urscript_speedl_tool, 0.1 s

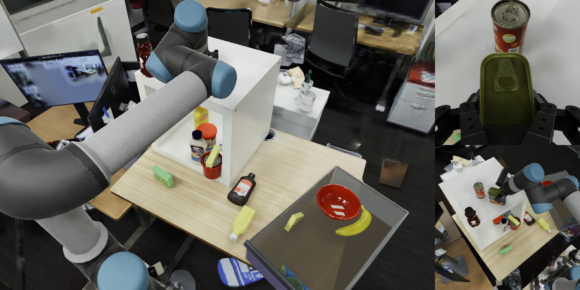R -67 498 856, -2 80 59, 100 -2 6, 52. Camera 975, 0 71 70, 100 0 0

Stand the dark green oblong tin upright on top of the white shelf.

speedl(in_tool([0.016, 0.011, -0.008, 0.00, 0.00, 0.00]), a=5)
rq_move(220)
